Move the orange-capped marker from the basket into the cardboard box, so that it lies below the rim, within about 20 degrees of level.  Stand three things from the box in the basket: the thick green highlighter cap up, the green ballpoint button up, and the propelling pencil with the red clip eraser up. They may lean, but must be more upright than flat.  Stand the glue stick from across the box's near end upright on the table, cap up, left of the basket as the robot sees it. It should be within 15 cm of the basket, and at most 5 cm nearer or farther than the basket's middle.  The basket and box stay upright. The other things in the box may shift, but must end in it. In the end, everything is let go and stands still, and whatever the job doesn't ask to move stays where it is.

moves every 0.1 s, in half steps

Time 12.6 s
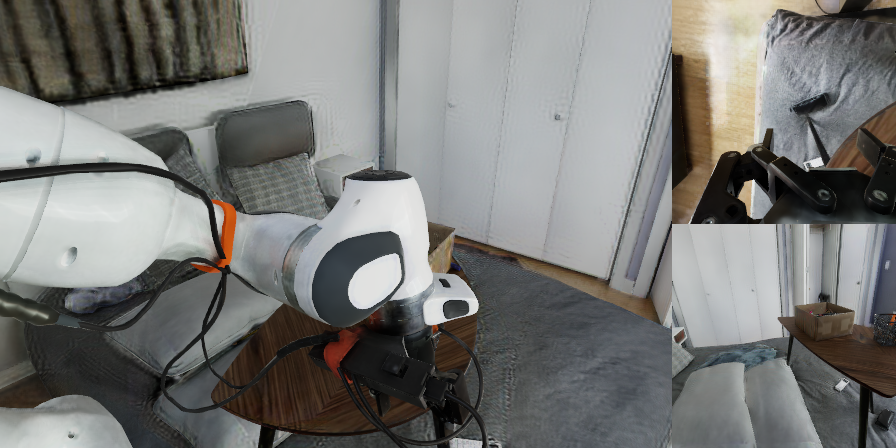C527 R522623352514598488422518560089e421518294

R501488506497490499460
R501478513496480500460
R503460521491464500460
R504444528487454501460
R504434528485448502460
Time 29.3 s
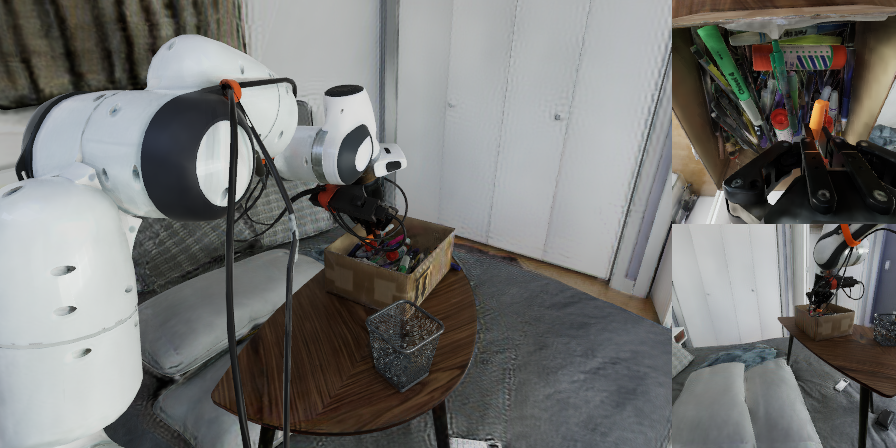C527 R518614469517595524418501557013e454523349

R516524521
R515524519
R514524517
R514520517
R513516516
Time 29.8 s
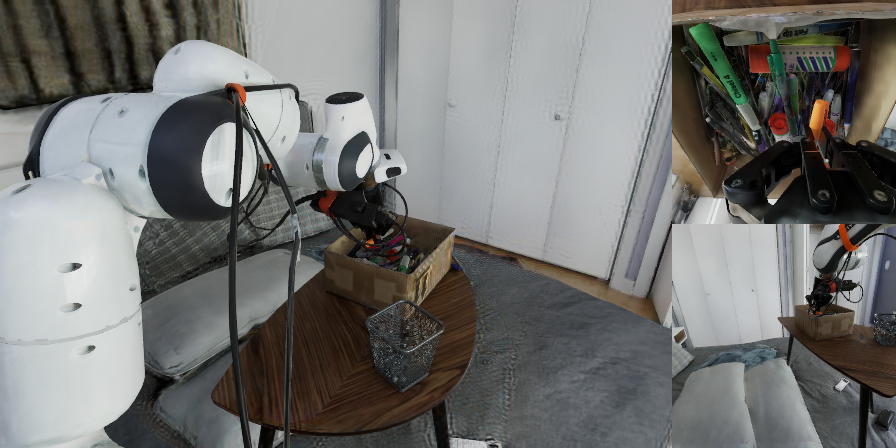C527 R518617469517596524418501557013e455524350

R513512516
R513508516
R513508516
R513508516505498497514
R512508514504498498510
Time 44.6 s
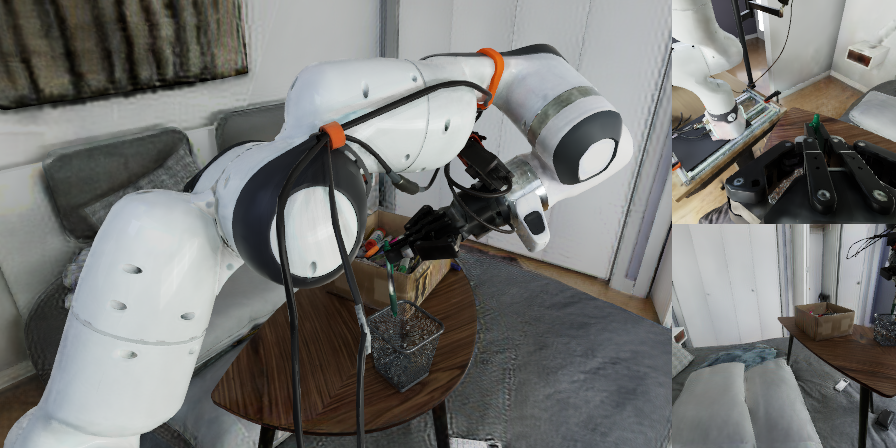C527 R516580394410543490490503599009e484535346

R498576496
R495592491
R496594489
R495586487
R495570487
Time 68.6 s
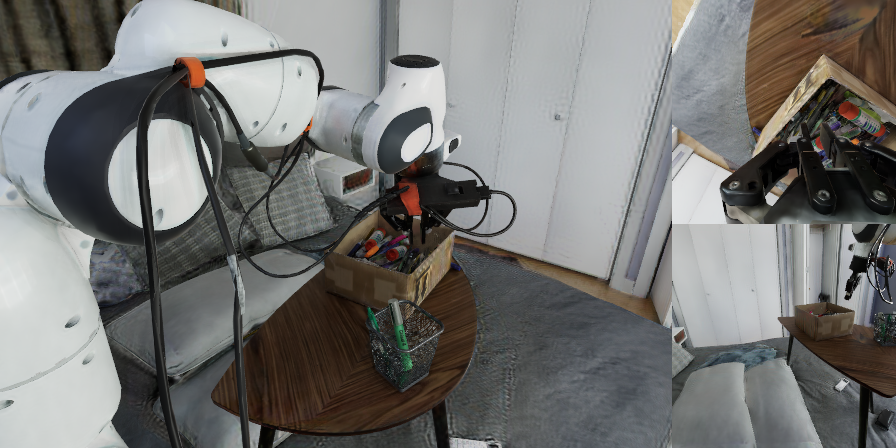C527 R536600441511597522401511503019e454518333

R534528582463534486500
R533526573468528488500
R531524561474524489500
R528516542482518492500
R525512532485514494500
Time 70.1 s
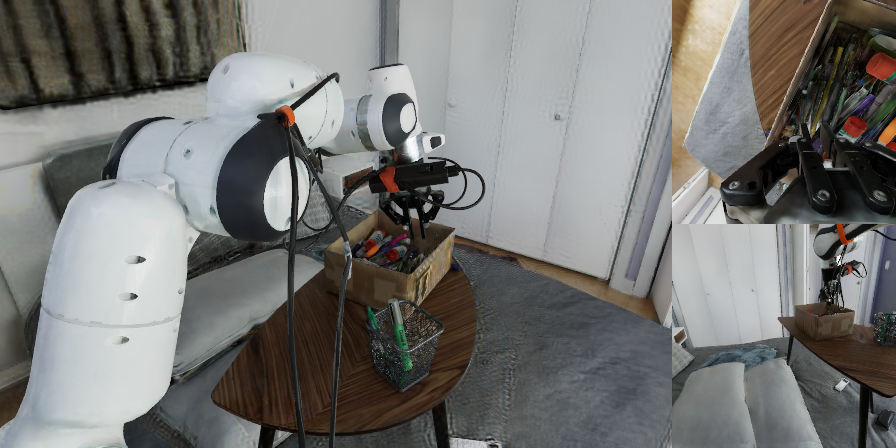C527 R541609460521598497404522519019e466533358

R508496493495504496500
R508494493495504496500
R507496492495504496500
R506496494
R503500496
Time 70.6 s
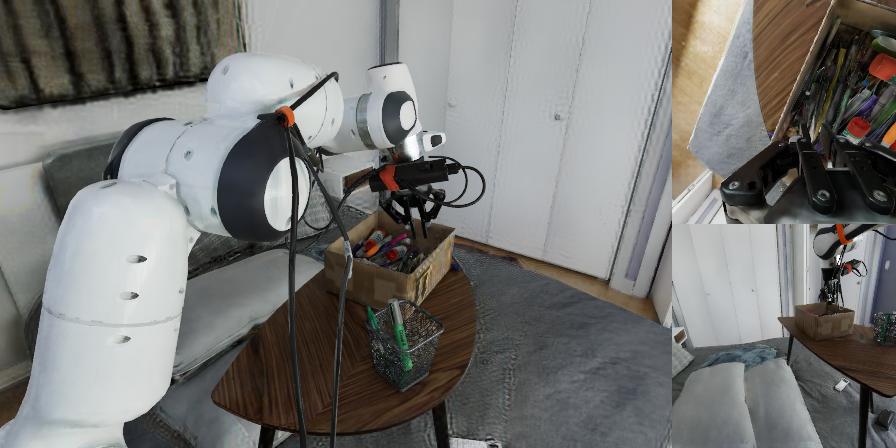C527 R541608459523597495405523520019e466533358

hold
hold
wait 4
R506522499
R510540497
R512548498
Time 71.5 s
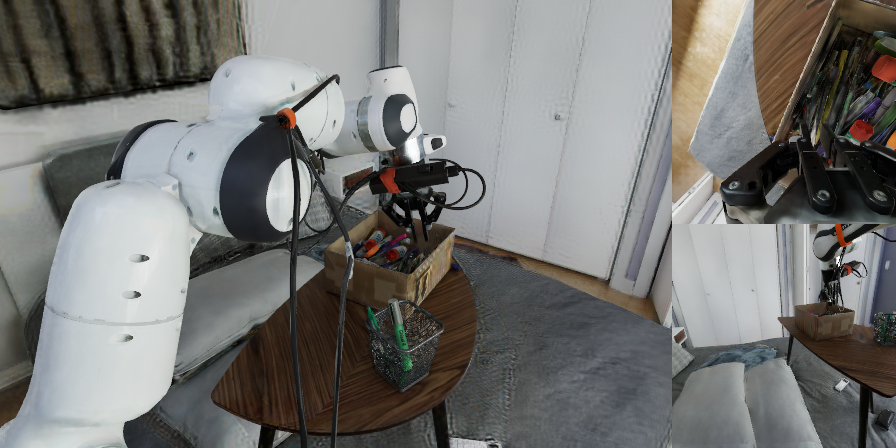C527 R542611459523597493405524520019e466534359

R513552499
R512548500
R511542499
R508534498
R507528496
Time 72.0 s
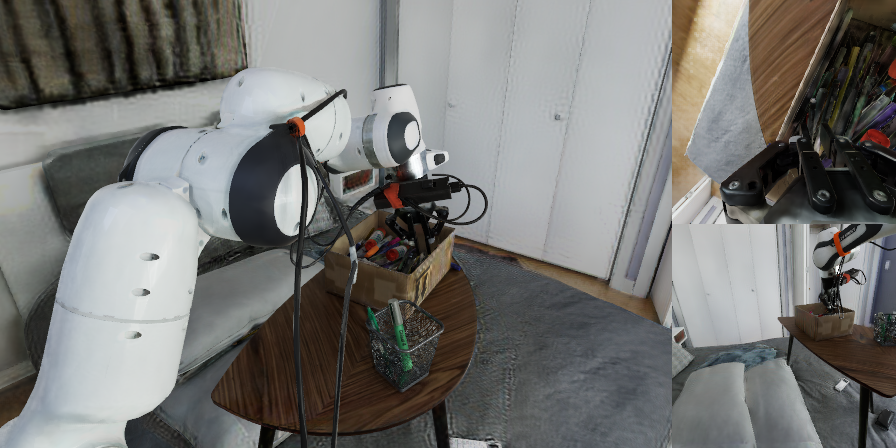C527 R544618459523597492405524520019e468536361

R505522497
R505520497
R505520497
R507522496
R505520497
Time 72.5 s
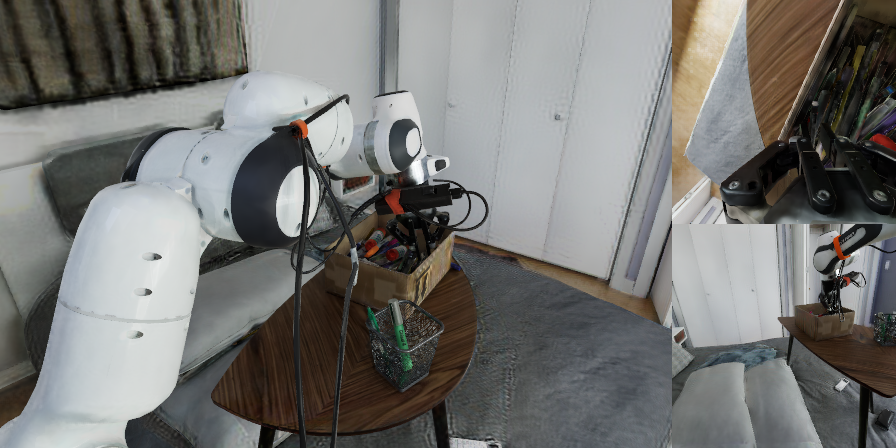C527 R545621458523597492405524520019e468536361

R505516497
R504512498
R504508498
R503508496
R500506496
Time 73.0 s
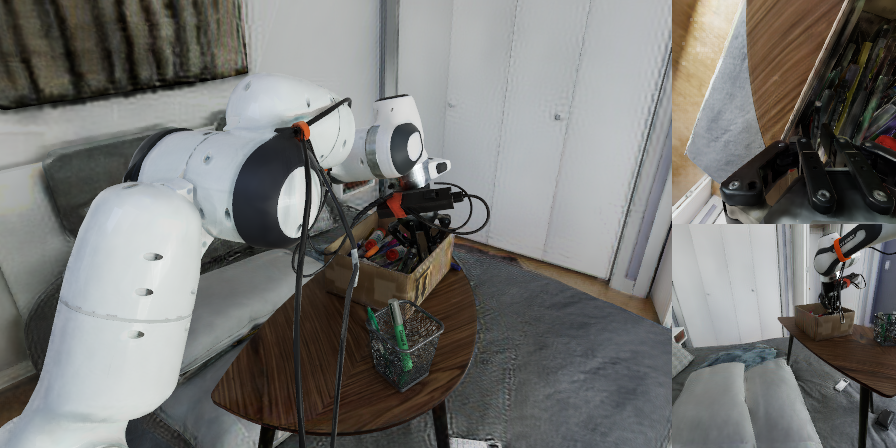C527 R545623459523597494405524520019e468536361

R497504495
R497502495
R497502495
R497502495
R497502495
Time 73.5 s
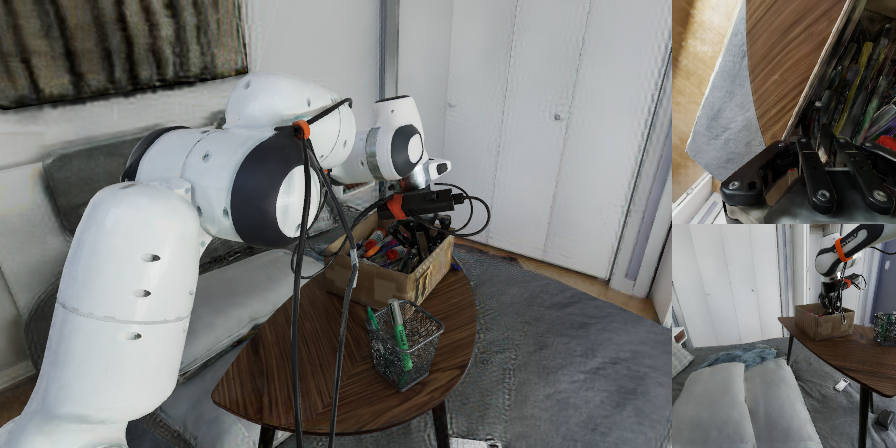C527 R546623459524597495405524520019e468536360

R497502495498500501481
R495502496498500501481
R496502497498500501483
R504500495498500501493
R504500495498500501493
R504500495498500501493
R504500495
R504500495
R504500495
R504500495
R504500495
R504500495
R504500495
R504500495
R504500495
R504500495
R504500495
R504500495
R499470494
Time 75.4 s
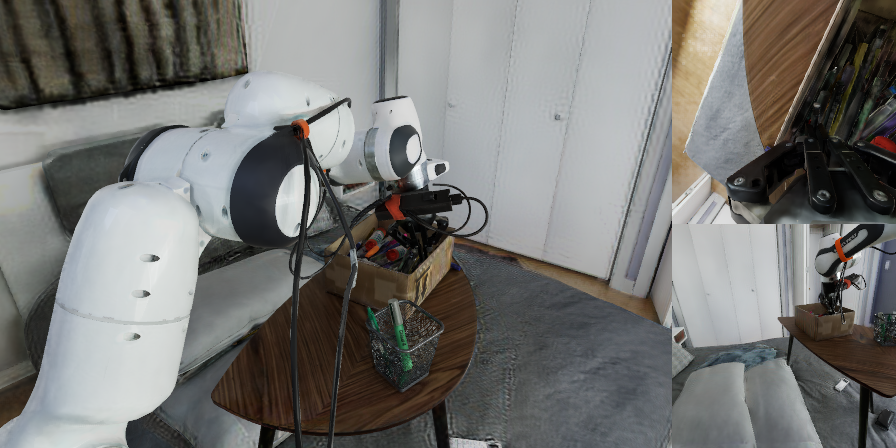C527 R544623459523597495405524520008e468535360

R492440493
R489398476501506502493
R489360467505508502493
R479354454504518507493
R470364441502528515493
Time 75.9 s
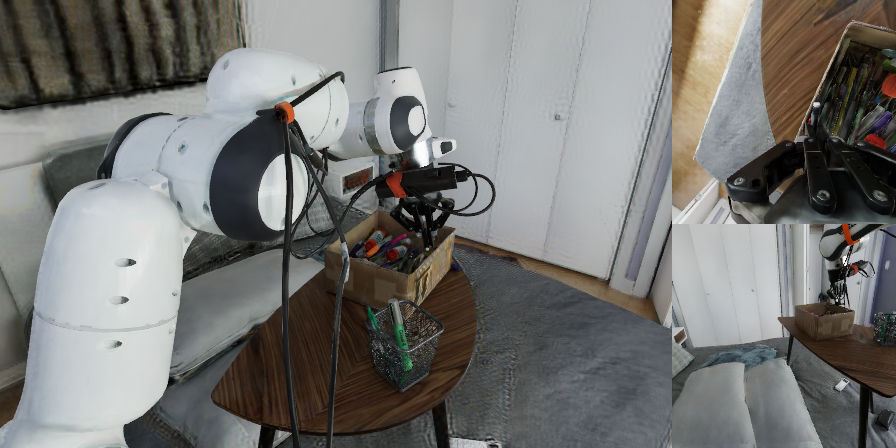C527 R544607450521597492406523526008e466531355

R462392439499536523493
R462414443498540529493
R463430450496542530493
R465434453494544531493
R466434455493544533493
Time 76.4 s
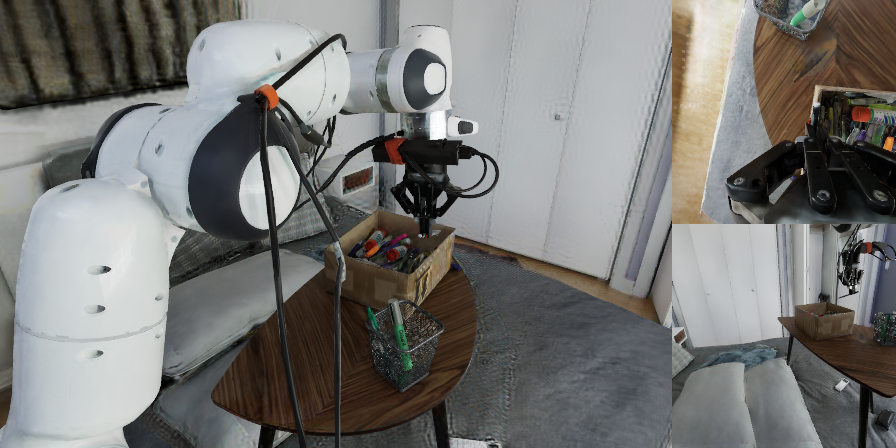C527 R538593434501598482413510549008e466528350

R465432458493542533493
R469438460493542533493
R471446464493542533493
R473458463492542534493
R472466461490540535493
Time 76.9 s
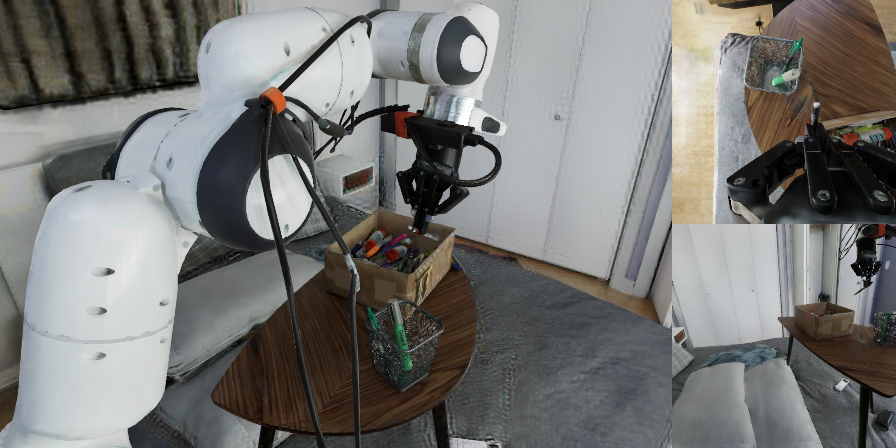C527 R532584419474594478429497570008e470529349

R472478458489540534493
R471484456487540535493
R471492456487540535493
R471494456485538536493
R471498456483536535493
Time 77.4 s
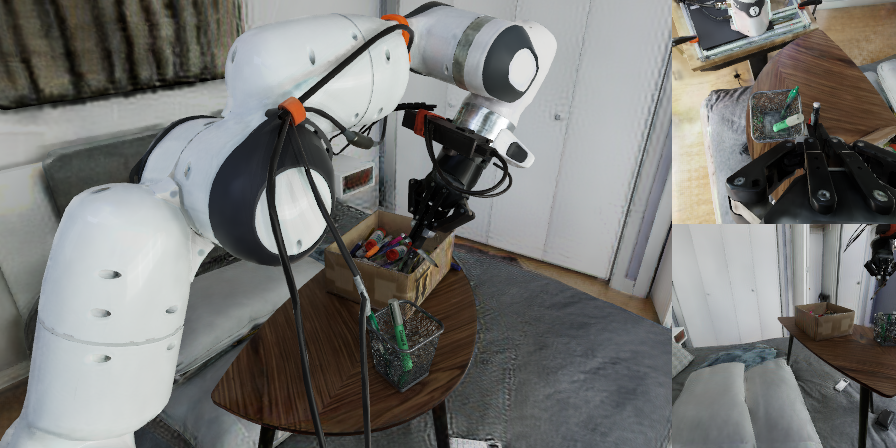C527 R527583405448583478450492586008e476530346

R470500457481536536493
R468500458479534537493
R470500462478532535493
R477498479485524527493
R481498486487522523493
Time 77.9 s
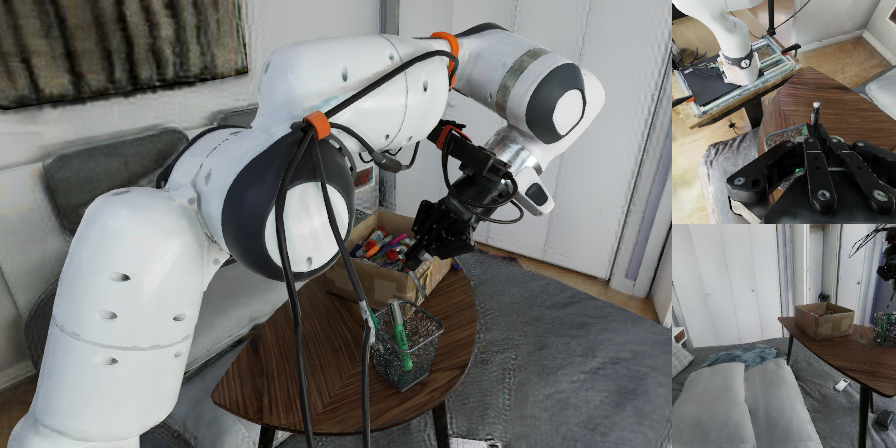C527 R523584394428566479469496595007e480532344

R481496490488520520493
R482494492487518518493
R484492495488516516493
R488494500492514514493
R489494501493512513493
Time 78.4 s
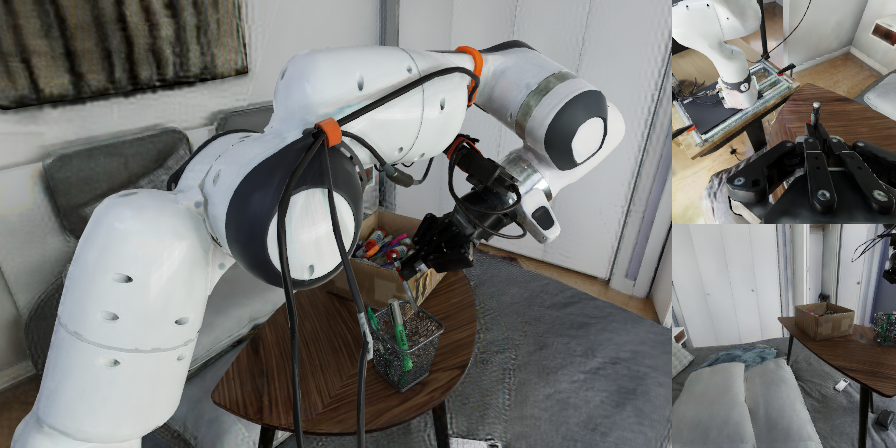C527 R520585389419556482478501598007e482533343

R490494503492512511493
R490494503492512511493
R490492503492512511493
R493492508495508507493
R496492514498506505493
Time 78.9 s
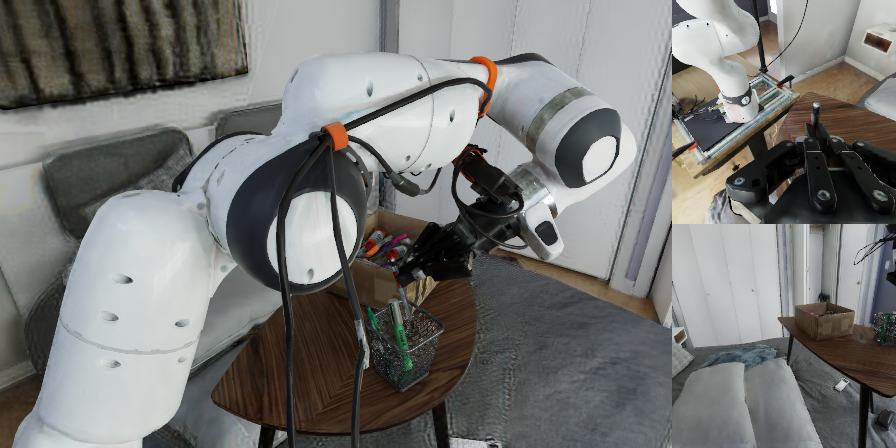C527 R519585386415550483484505599007e483533342

R499492519
R498492522
R500492521
R500492521
R500492516
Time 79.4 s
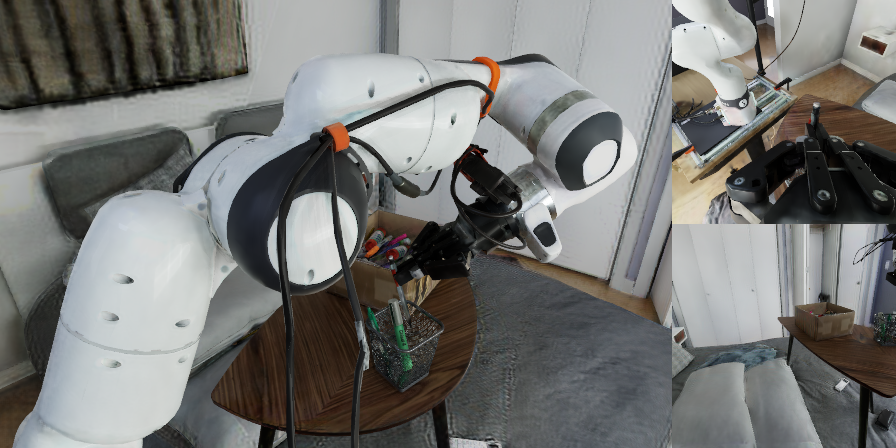C527 R518584387414549485485504599007e483533342

R502494512
R505496509
R506498506
R504500503
hold
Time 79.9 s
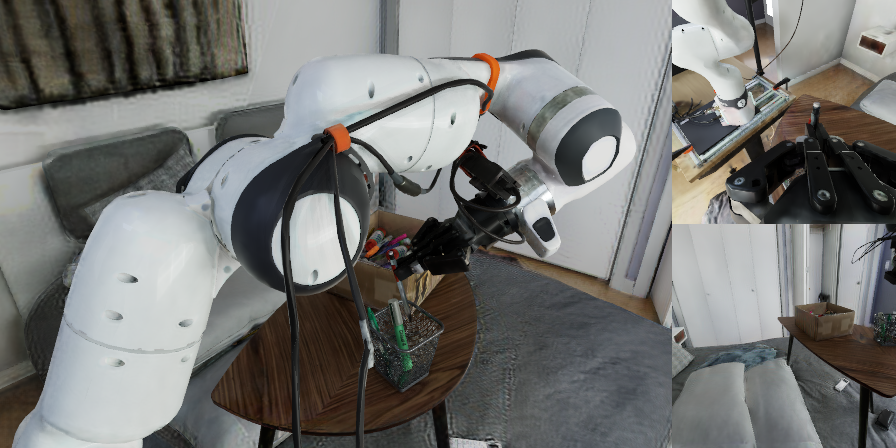C527 R519584388414549485485504599007e484534343

hold
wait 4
R499526498
R499550498
R499576498
R498596496
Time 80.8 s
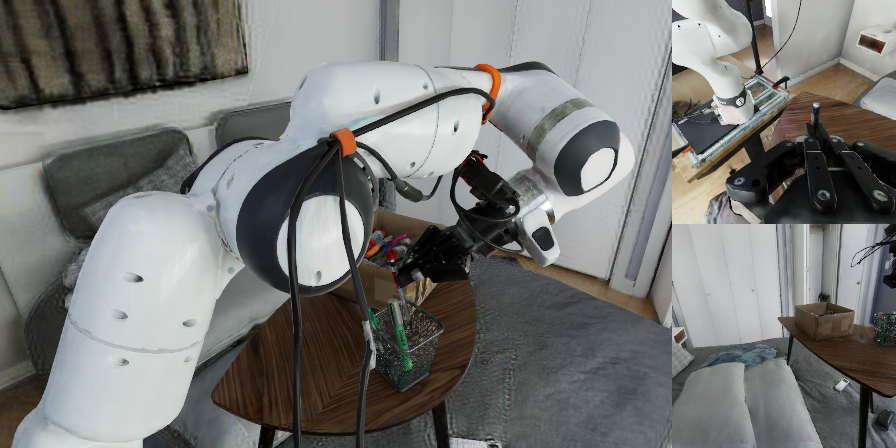C527 R519589389414549485486505599007e485535344

R497600495
R495592491
R494576489503496496493
R496564489502496495493
R496552489503496494493
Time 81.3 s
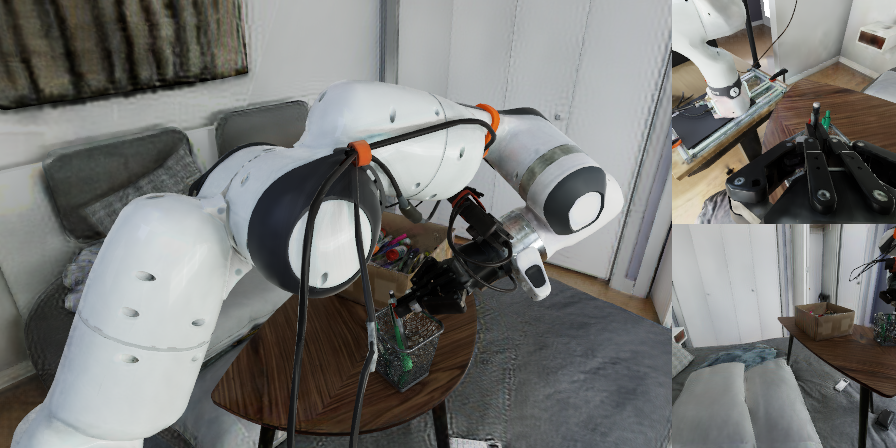C527 R519602390413548486487505599007e486537345

R496544489503496494493
R496540489503496496493
R495536487503496496493
R498532488503496496493
R498532488503494496493
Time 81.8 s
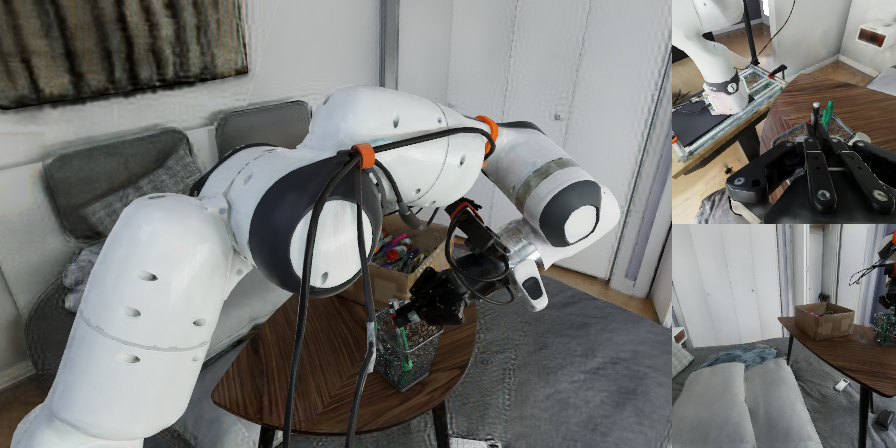C527 R519607389413548486487505599007e486537346

R498534488502494495493
R499532489502494495493
R497528490503496496493
R497522490503496496493
R498518488503496496493
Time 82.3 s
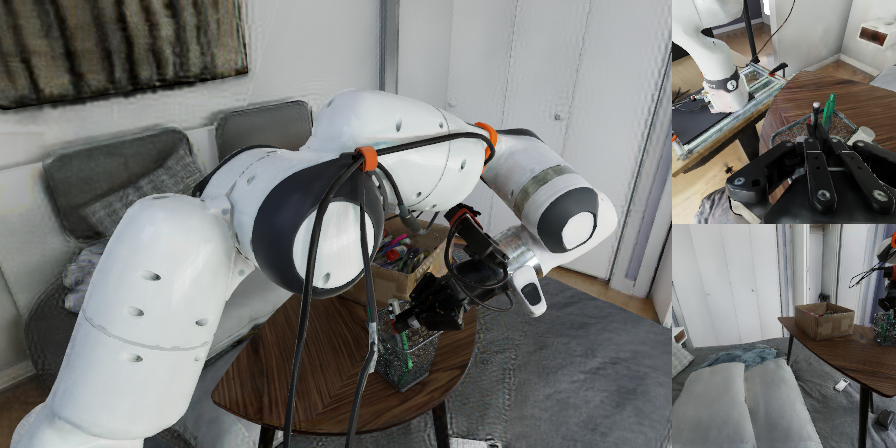C527 R519609389413548486487506599007e486537346

R499514489503496496493
R499514489504496495514
R499514489504496495512
R497512490503496496511
R493504492
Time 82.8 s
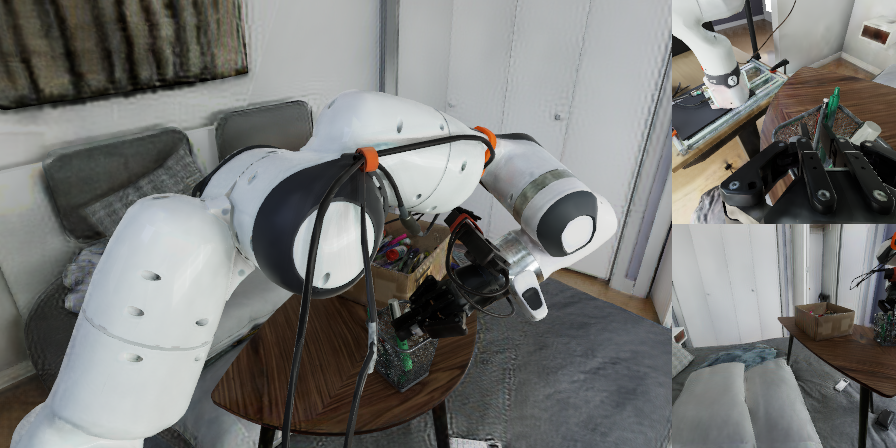C527 R520612388414549485485505599019e486537346

R493498495
R495494498
R496494500
R498496501
hold
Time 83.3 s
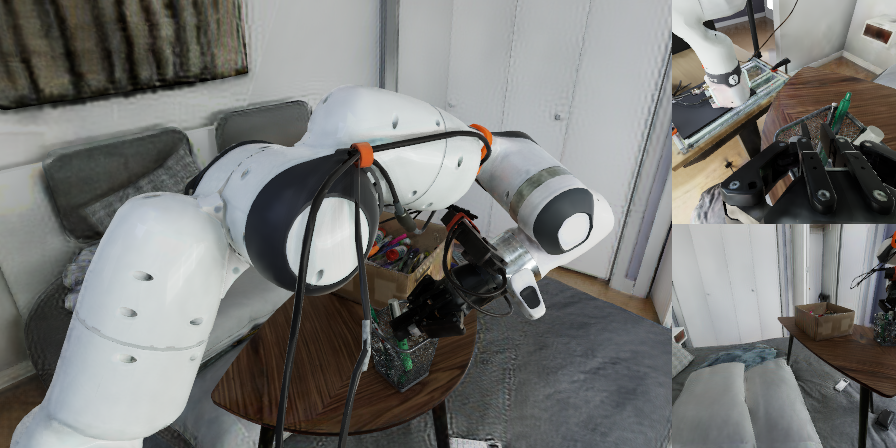C527 R519611388415550485485504599019e485536345

hold
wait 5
R523482508
R543462513497502499500
R551446534492508490516
R551440552487516484516
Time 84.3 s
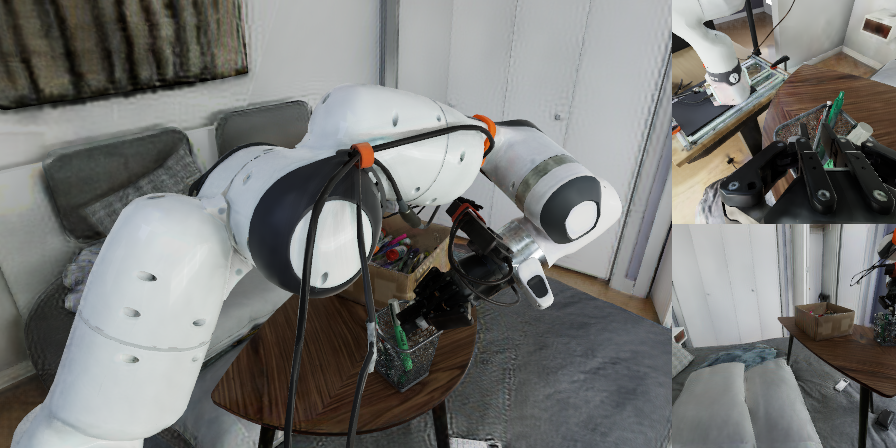C527 R523607390417553486487506599026e486537346

R534444575481524478513
R517450589477528474500
R506458597475532471500
R501464602474534469500
R499468601474534466500
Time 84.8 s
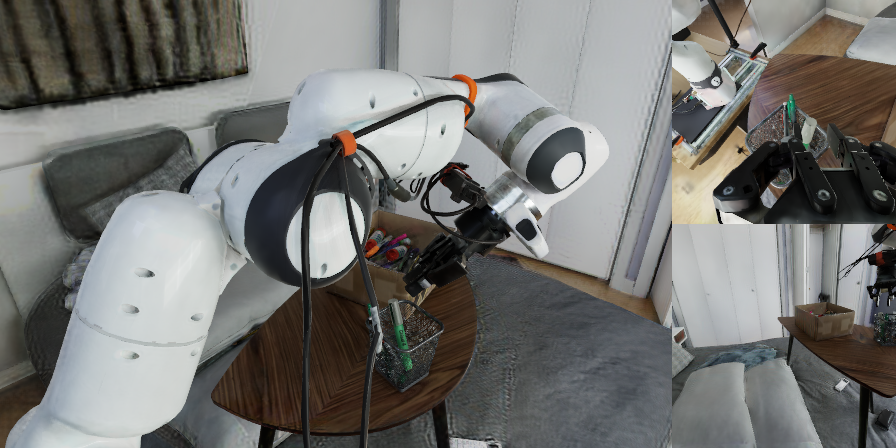C527 R526600405426566490506521598034e483536348

R498470599474536466500
R499480597474536466500
R498488595474538466500
R499502594474536464500
R500512591474536464500
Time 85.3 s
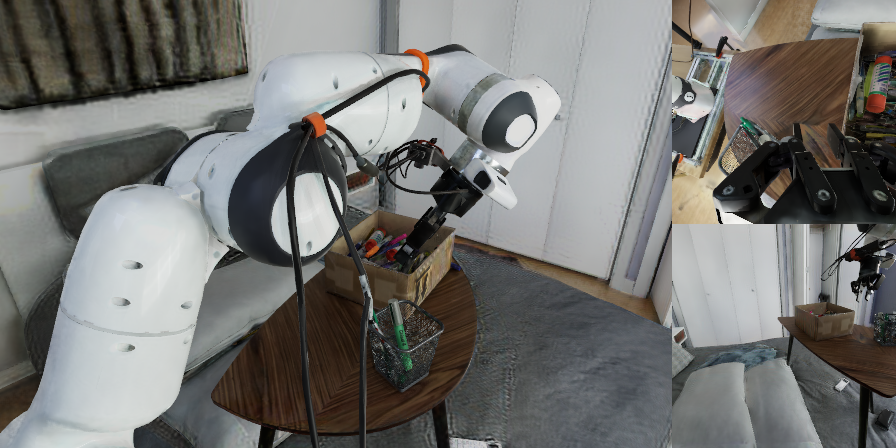C527 R525598423441581493532531589034e477534352

R501522589474534464500
R502526586474532464500
R505520559480524477500
R507524553482520480500
R511528549484518484500
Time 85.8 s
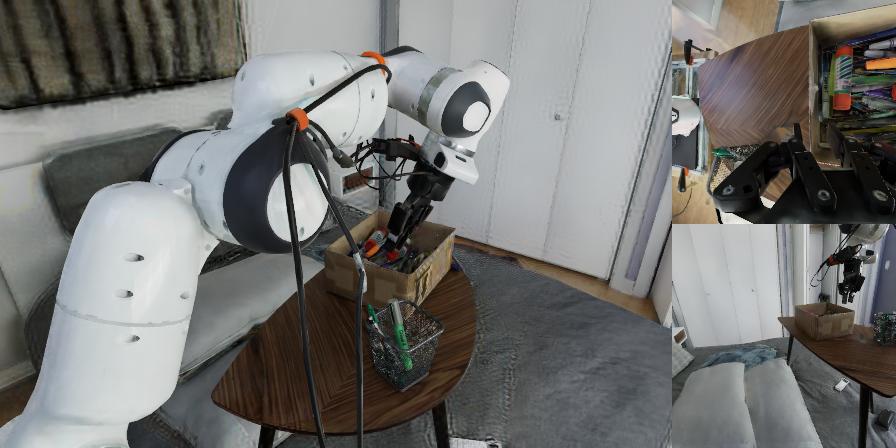C527 R523602436455589491552534578034e473535357

R514530550487516484500
R511526540490512490500
R510524535491508491500
R510520531492508493500
R509518529493506492500
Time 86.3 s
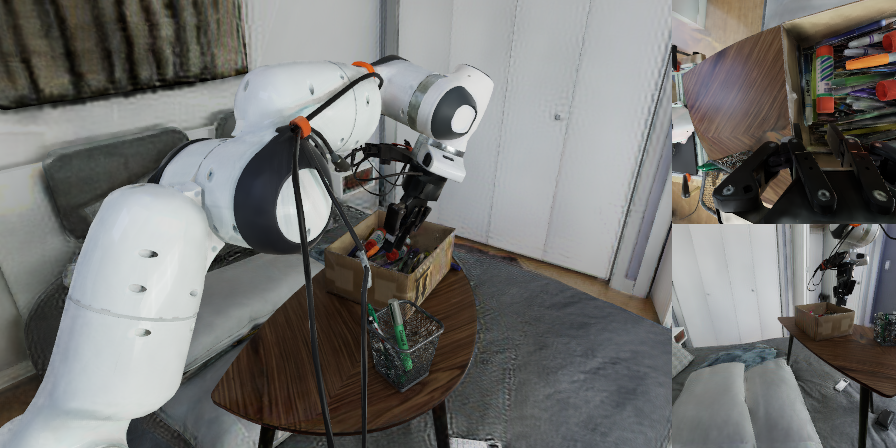C527 R523606442460591489559534573034e473538361

R508518527493506492500
R507518526494506494500
R506516524494504494500
R506516524493504495500
R507516521493504495500
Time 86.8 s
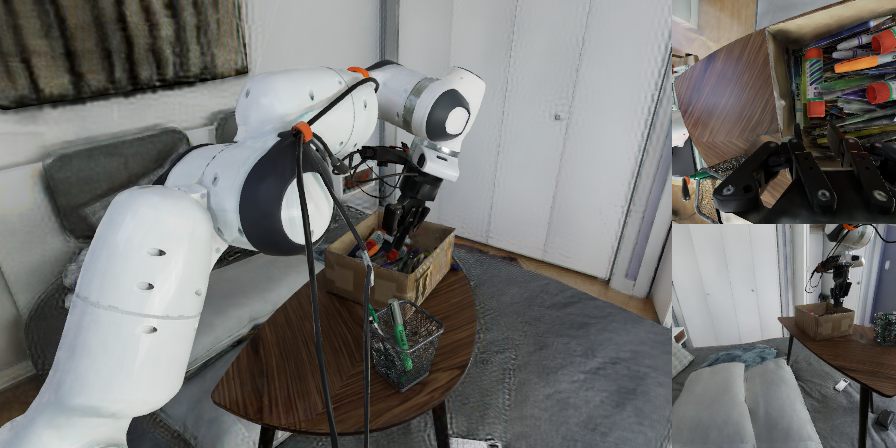C527 R524608446463592489562534571034e473540363

R505512518495504496500
R505510513
R505506509
R506504506
R506504506
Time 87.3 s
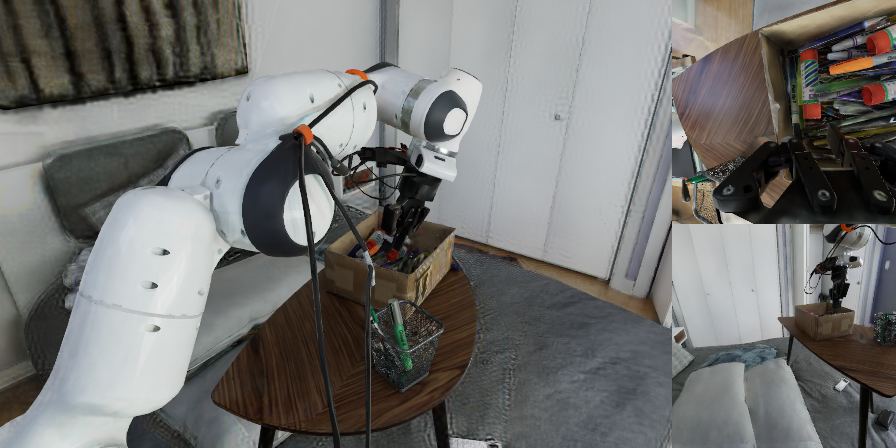C527 R524609447464592488563533570034e473542364

R506504506
R503504505
R500504504
hold
R496498497
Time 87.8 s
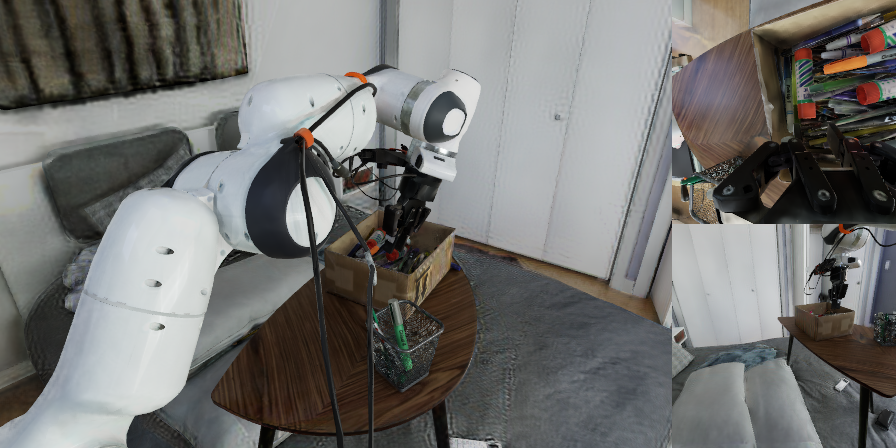C527 R525610448465593488564533570034e474543365

R495496496
R498496496
R496496497
hold
hold
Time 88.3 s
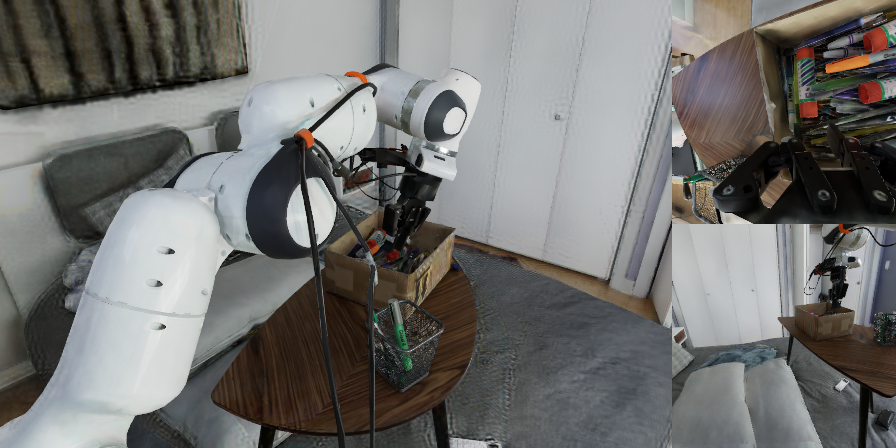C527 R525609448465593487563534570034e474543366

hold
R490518499499498503500
R481536499499496503500
R476552497499494503500
R474560498499494503500
R478556501501492502500
R483546498503494501500
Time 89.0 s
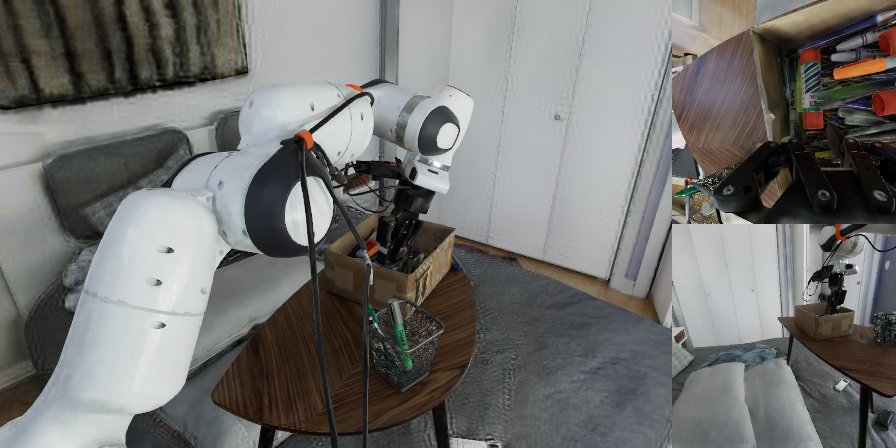C527 R521617447463591484562537569034e473544366

R487538498504494500500
R489530497505496497500
R489526497505496497500
R488522495504496498500
R486518492504494500500
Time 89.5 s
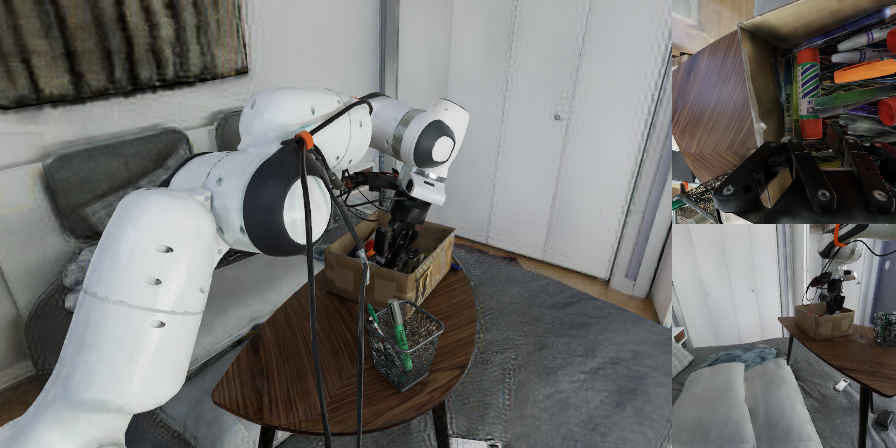C527 R520622448463591484562538569034e472544367

R488516491506496499500
R491514491505496497500
R492512490504496498500
R492510490504496498500
R495506491504496498500
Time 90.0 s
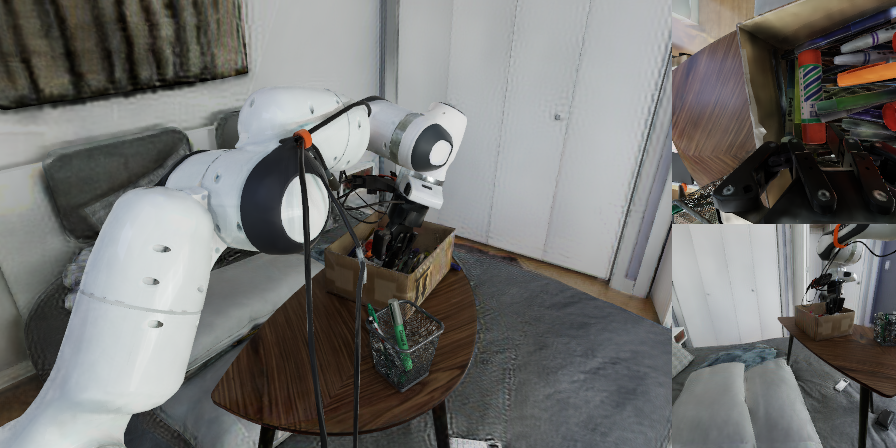C527 R519624448463591484561537569034e471543366

R495504491504496498500
R495504491504496498500
R495504491
R495504491
R495504491
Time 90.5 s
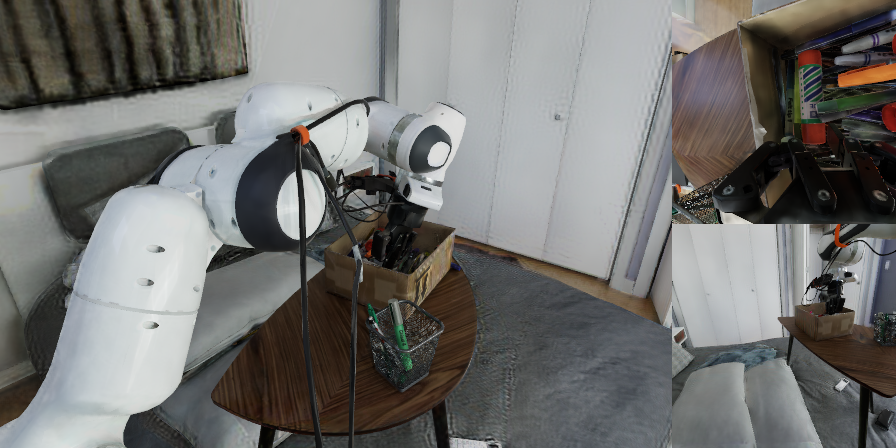C527 R519624448464592486561535571034e470541365

R497504490
R497504490
R497504490496498502466
R498504492498498501466
R497502495498500501469
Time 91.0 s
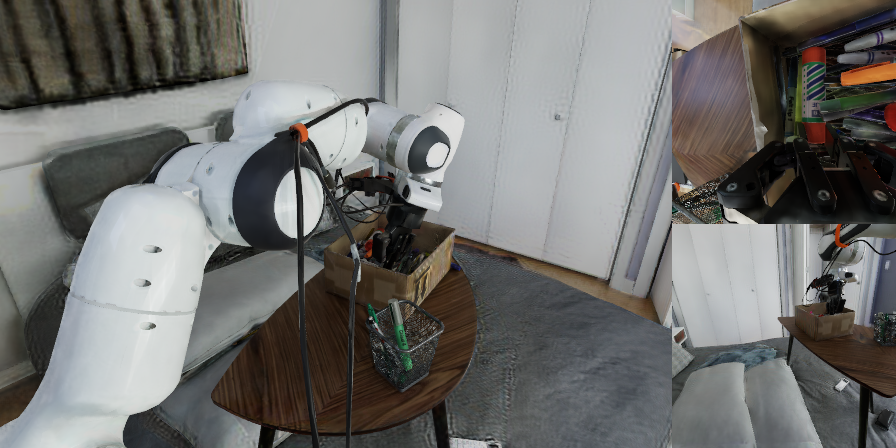C527 R519624447464592486560535572025e470540365

R498500496498500501476
R499500498498500501476
R499500498498500501476
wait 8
R498472496
R497442495
R496400493499500498490
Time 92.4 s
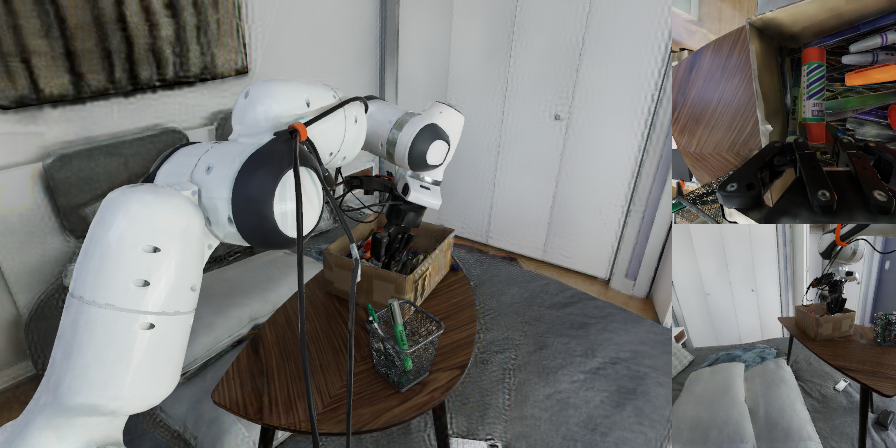C527 R517621445463591483559537572025e469539364

R501362493501500493490
R504346491499496478490
R505342484497492465490
R495372478494488455490
R486402475491486450490
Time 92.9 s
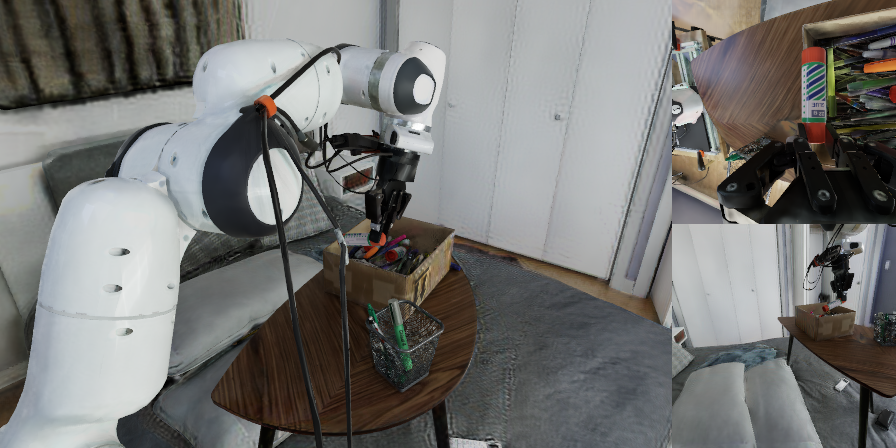C527 R516597439478595476559532574025e464532358

R479442470491486450490
R475472463491486450490
R478490460494484451490
R477496458495484450490
R476498456496482452490
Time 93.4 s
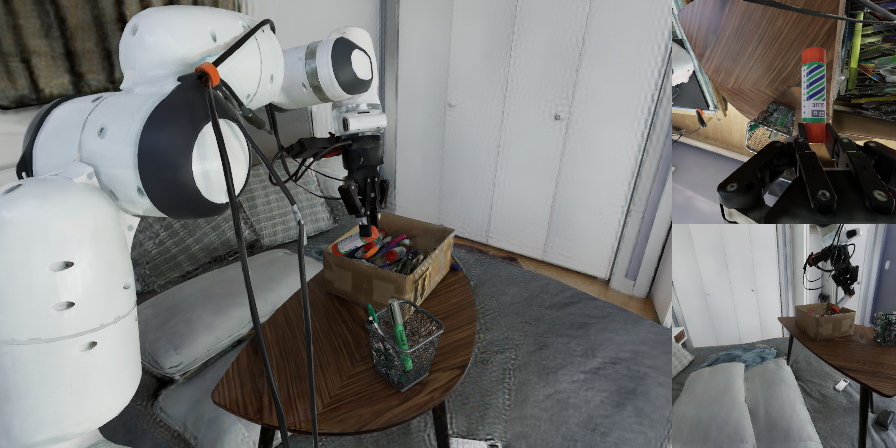C527 R512591430511592463559524577025e452523349

R472500458498480451490
R475504459498480451490
R476510461499478453490
R481518465499478453490
R484522468499478453490
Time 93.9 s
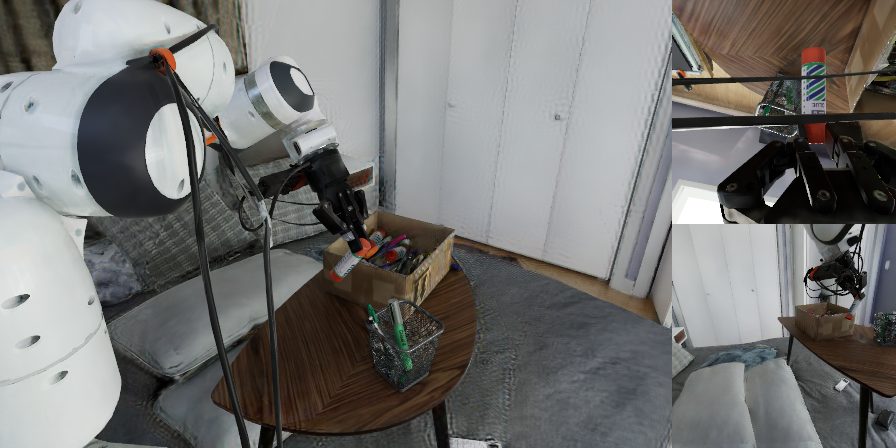C527 R508593420544579457554515583025e445517337

R490530469499478453490
R492536473500476454490
R495540475498476455490
R495540478499476457490
R494528489502482471490
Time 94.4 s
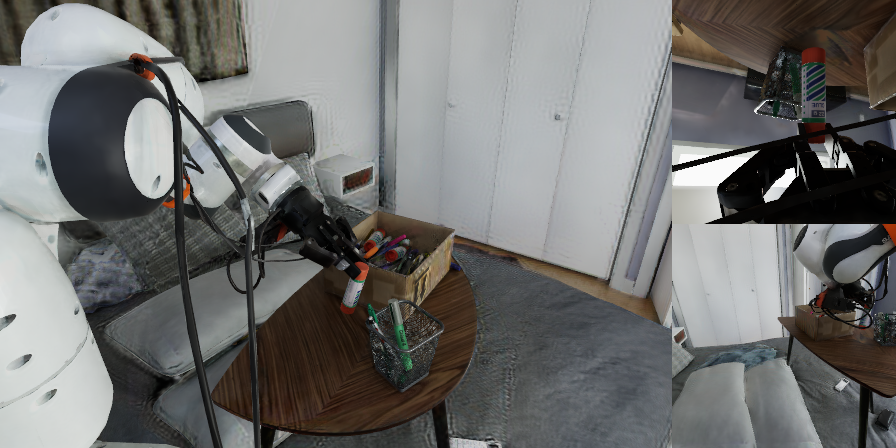C527 R507599411571557458547507588025e442515330

R494524494503482476490
R496518500505484479490
R496516502505484479490
R495516503505486484490
R494514506504488486490
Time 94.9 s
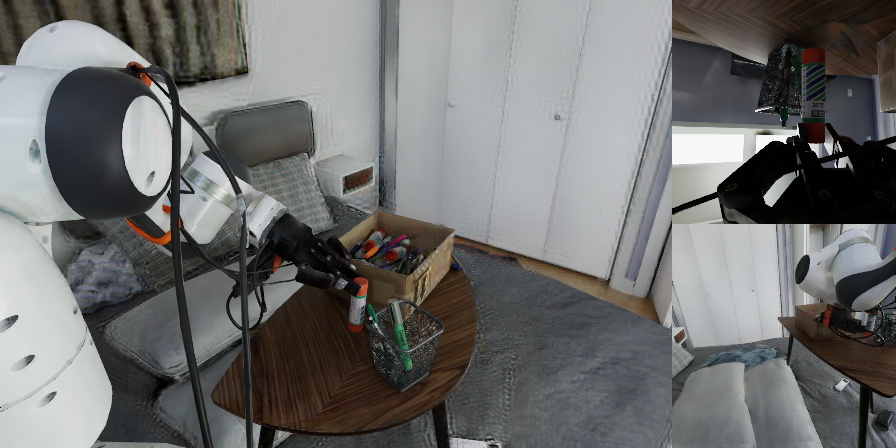C527 R507604407582543462540504591025e441515330

R494512506505488488490
R495510507505490488490
R494510506505490488490
R493508508504492491490
R492502511503494494490
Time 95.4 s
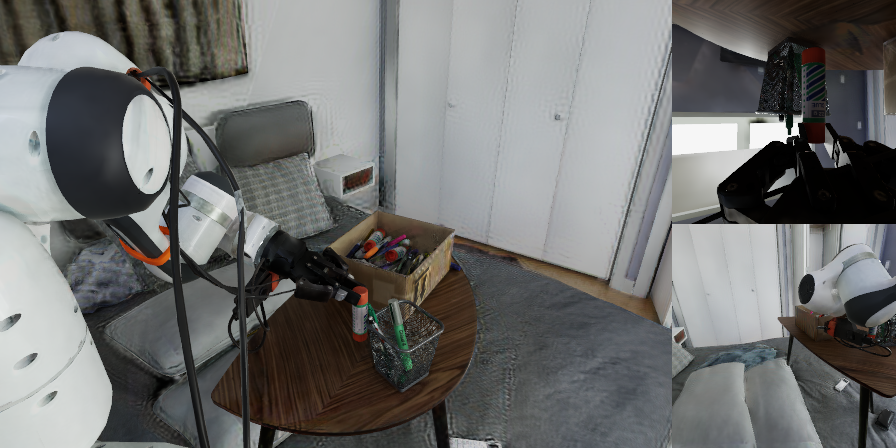C527 R507606405587535465536502593025e441515330

R494498515505496497490
R495496519507498501490
R495496521505498502490
R495496521506498503490
R495496521506498503490
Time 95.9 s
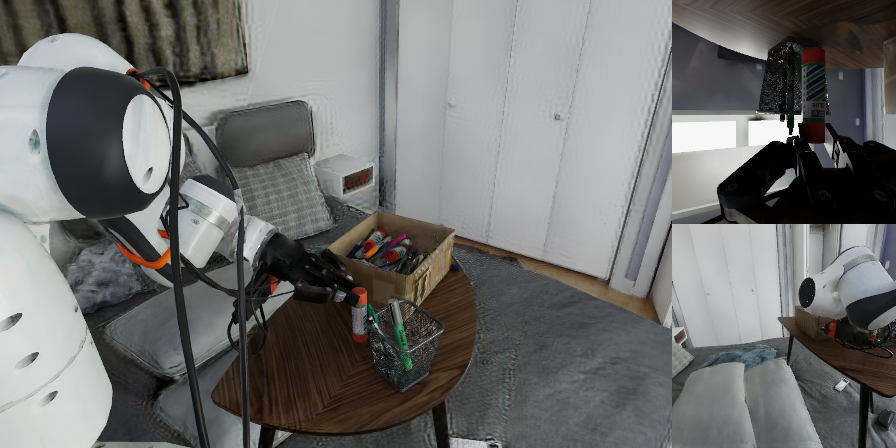C527 R506606405588534466535502594025e440515330

R498498517505498502490
R498500513
R499504507
R500504504
R501504502
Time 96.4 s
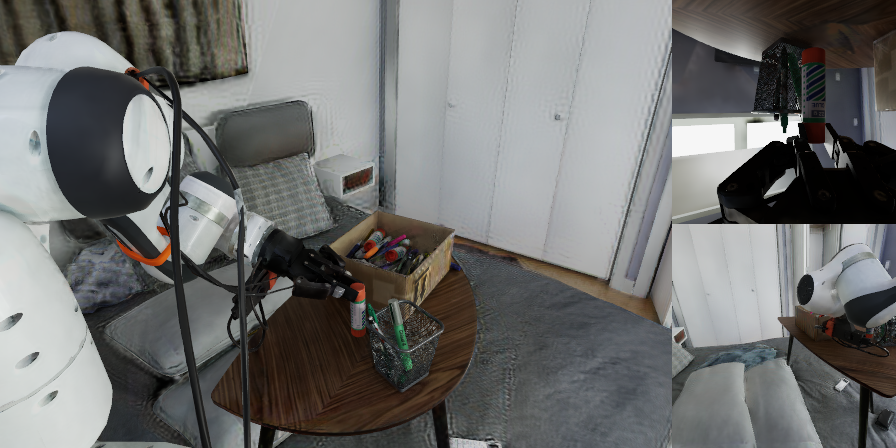C527 R506606407588535468534500594025e440515330

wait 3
R502518499499502503490
R504532498500502504490
R504542498
R503538494
R502536492
